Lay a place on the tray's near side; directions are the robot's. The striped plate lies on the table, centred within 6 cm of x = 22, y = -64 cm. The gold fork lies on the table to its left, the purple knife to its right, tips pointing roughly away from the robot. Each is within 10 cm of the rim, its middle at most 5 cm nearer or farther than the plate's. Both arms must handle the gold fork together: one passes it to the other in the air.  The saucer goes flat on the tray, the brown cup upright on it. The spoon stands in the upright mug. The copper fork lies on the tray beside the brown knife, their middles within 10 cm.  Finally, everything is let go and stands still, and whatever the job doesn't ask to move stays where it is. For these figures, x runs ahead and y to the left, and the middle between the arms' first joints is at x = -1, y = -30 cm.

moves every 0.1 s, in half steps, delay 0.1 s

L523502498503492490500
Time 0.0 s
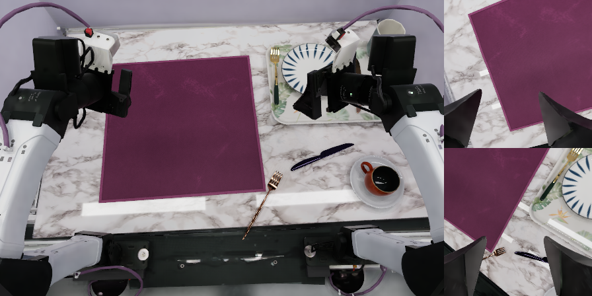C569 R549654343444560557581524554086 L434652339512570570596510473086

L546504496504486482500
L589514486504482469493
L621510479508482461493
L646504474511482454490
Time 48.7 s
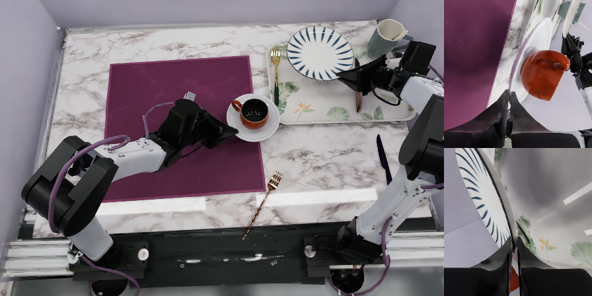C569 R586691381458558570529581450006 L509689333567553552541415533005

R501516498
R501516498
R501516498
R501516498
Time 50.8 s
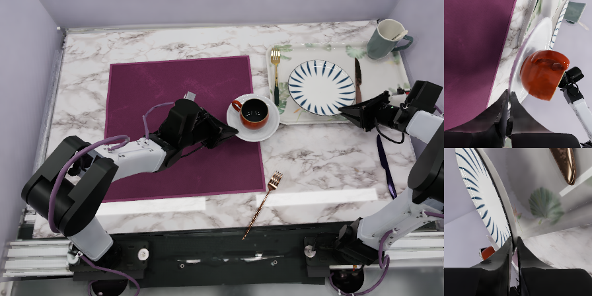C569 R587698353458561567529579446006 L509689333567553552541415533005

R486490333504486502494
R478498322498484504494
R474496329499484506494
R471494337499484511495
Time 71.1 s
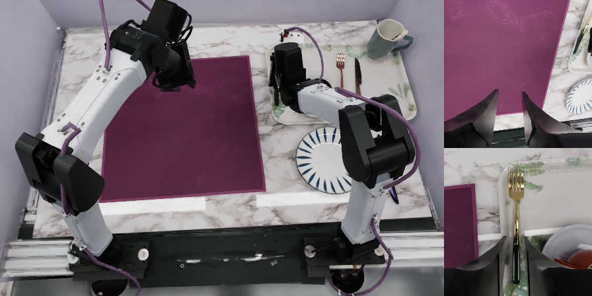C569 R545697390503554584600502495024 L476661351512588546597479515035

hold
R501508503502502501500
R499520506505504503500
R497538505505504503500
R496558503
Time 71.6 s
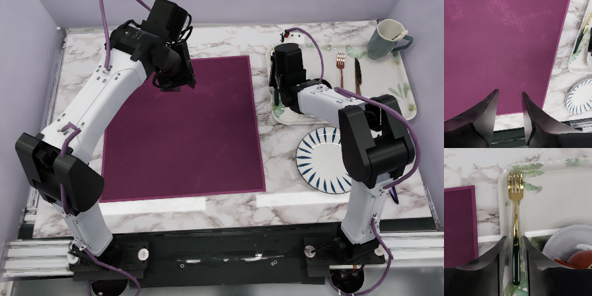C569 R546698390504552585600503494024 L476661351512588546597479515035

R497568496496502498500
R497564492495500497500
R497538496
R497518501
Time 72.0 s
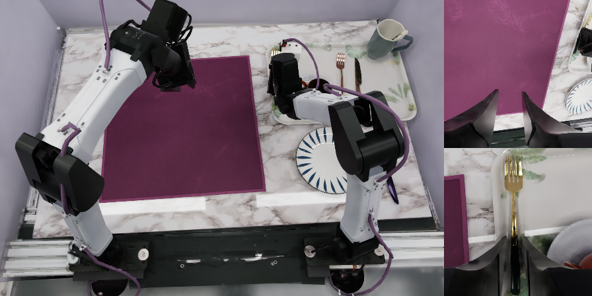C569 R546707389505554584600502492024 L476661351512588546597479515035

R496508503
R497508501
R498510499
R498512499
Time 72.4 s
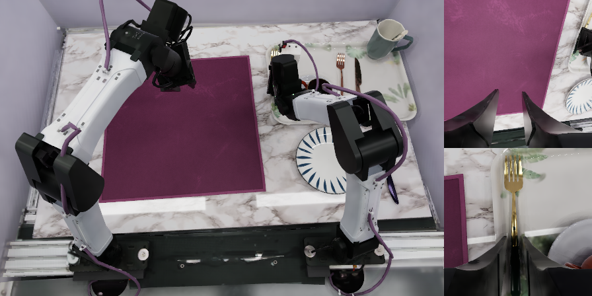C569 R546707389505553585600502492024 L476661351512588546597479515035

R498512499
R498510499
R496508498
R496506498
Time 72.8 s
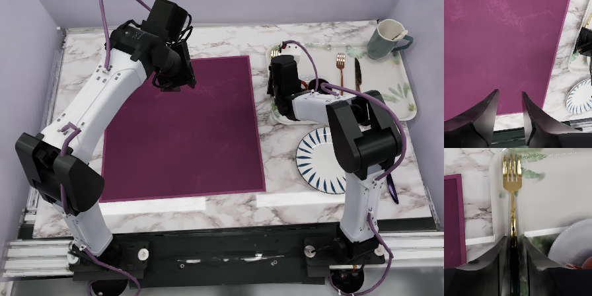C569 R546708390506553585600502492023 L476661351512588546597479515035

R495504497
R495504497
R495504497
R495502497
R496502498
R496502498
R496502498
hold
R496502498
hold
R496502498
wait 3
R498502499497498501477
R498502499497498501477
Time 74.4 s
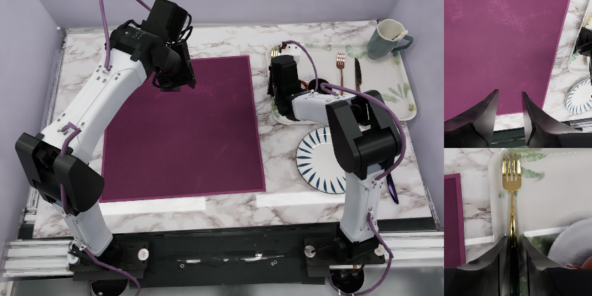C569 R546708389506553585600502492019 L476661351512588546597479515035

R502498501500500500486
R504498502500502500490
R504498502500502500490
R504498502500502500490
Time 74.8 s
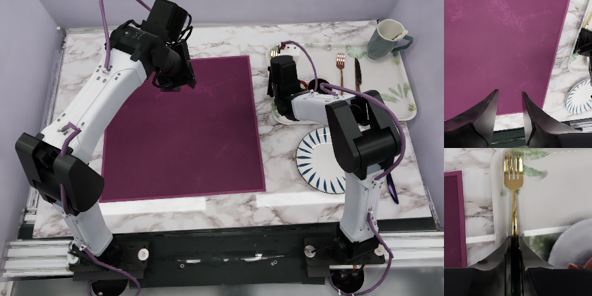C569 R546708389506554584600501493011 L476661351512588546597479515035

R504486495496502498490
R506474492494502499490
R506454492
R506432492
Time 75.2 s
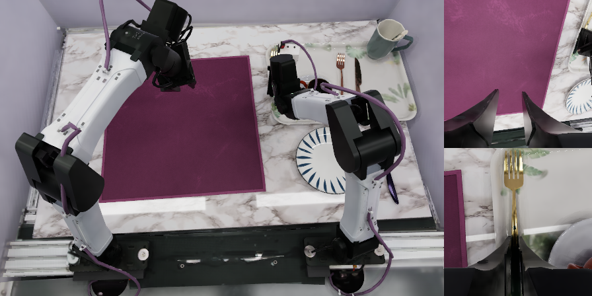C569 R546708389506555583600501493011 L476661351512588546597479515035

R505416498504502500490
R505400509513502502490
R504406520516504503490
R504412524519504503490
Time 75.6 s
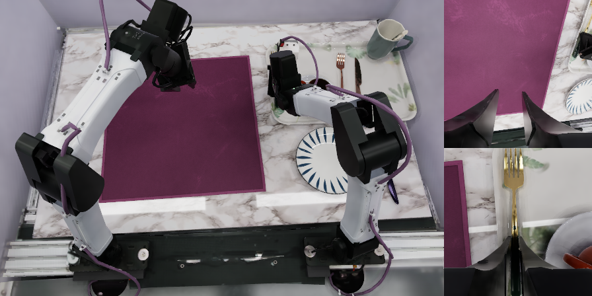C569 R545706386504561579600500495011 L476661351512588546597479515035

R506422523519504503490
R508430520519506503490
R506430519519506503490
R507428521521506503490
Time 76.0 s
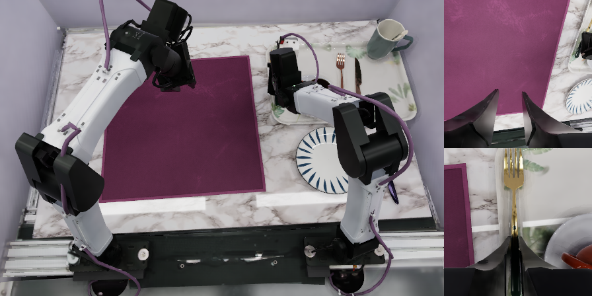C569 R545705386504561579600500495011 L476661351512588546597479515035

R507432521519506503490
R509448518517506502490
R508474515511504501490
R508494511505504498490
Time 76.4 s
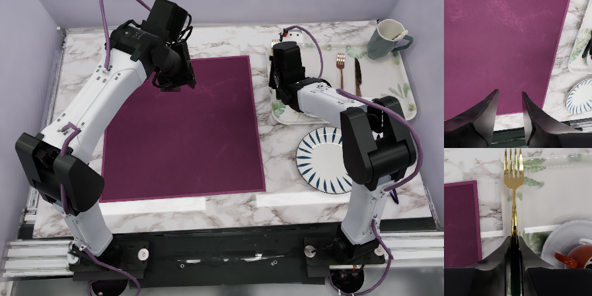C569 R545696388504555583600502494011 L476661351512588546597479515035

R506504505
R505506503
R503506504
R501508503
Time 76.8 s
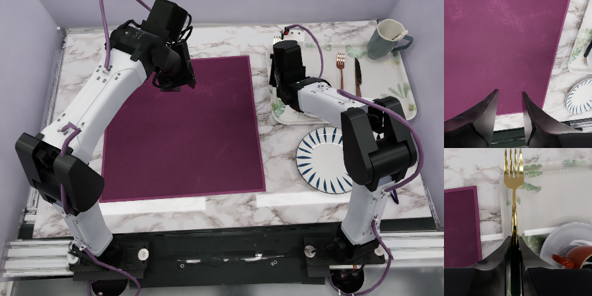C569 R545694389505554584600502493011 L476661351512588546597479515035

R502508501
R500510500
R500510500
R500510500
R500510500
R501512498
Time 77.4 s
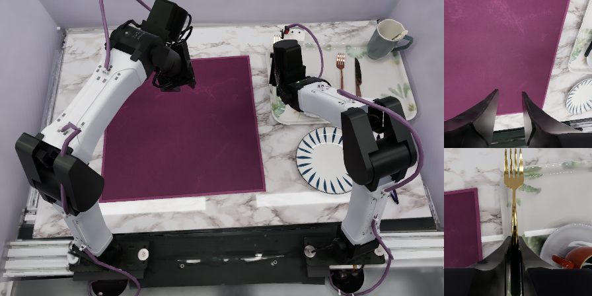C569 R545694390505553585600502493011 L476661351512588546597479515035

R499512497
R499510497
R499506497
hold
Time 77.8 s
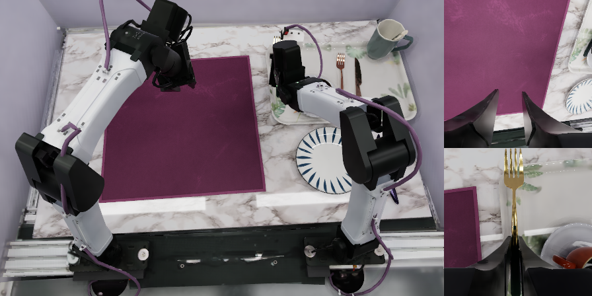C569 R545695390505554584600502493011 L476661351512588546597479515035

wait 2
R491488482506498496490
R482474469512498490490
R461460434517496484490
R439438406523494480490
R420410385530490479490
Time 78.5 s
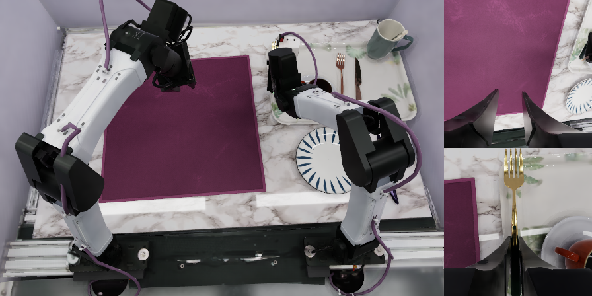C569 R543697384507553585600496494011 L476661351512588546597479515035

R418396382536492482490
R423402380537494484490
R429416376532496485490
R435430379529496487490 L510490489494498504500
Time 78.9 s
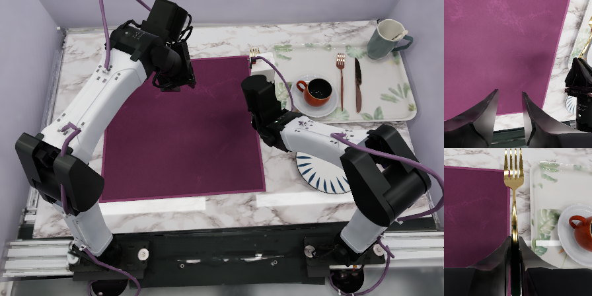C569 R526684366501540592599487504011 L476661351512588546597479515035

R439436383526496488490 L519478478488494507500
R450444398521498493490 L557454483491494505500
R460450409519498494490 L582442491496494503500
R473462429515498496490 L593468488502494501500
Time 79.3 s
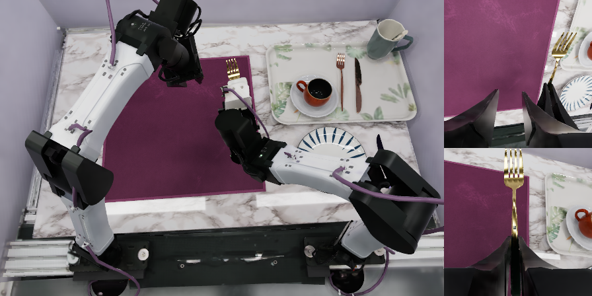C569 R511675349495529596598482511011 L484654352514588546596477514035

R480474441510498498490 L591500482504494502500
R496484462507500499490 L558534468495494506500
R507490477 L540540473494496508500
R515492487 L512530488496494507500
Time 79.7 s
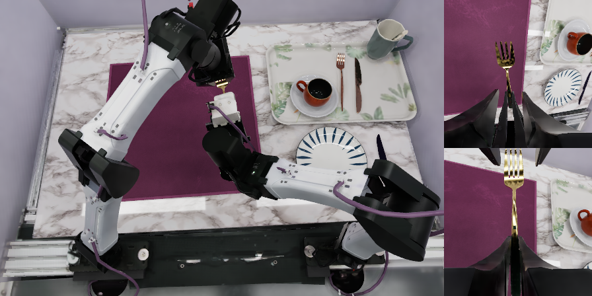C569 R505672342492524597597480513011 L500652348517586547596475510035

R517494488 L495524497499492506500
R516494490 L488520503499492506500
R514496489 L488512505500494504500
R512496490 L492498507504494502500
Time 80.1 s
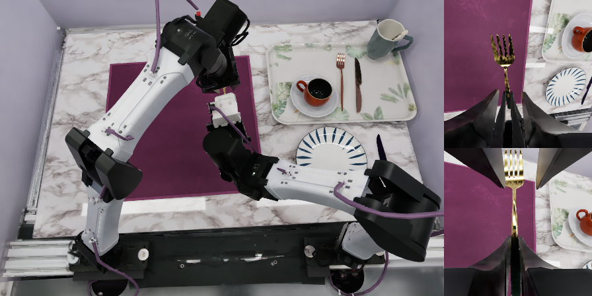C569 R506671341493523597597480512011 L502656346515588545597477512035

R506496492 L491496509504494502500
R503500495 L492496507504496502500
L493498505
L494498504
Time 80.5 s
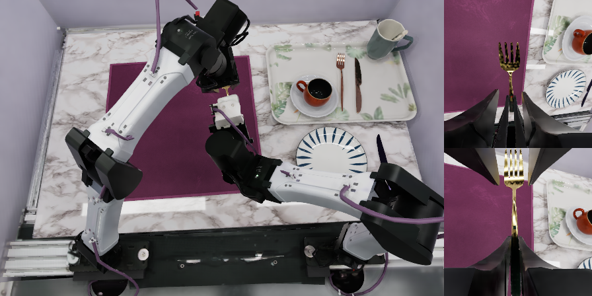C569 R507670340493522597597480511011 L501656347514588546597478513035

L495498502
L496498500
L496498498
L496498498
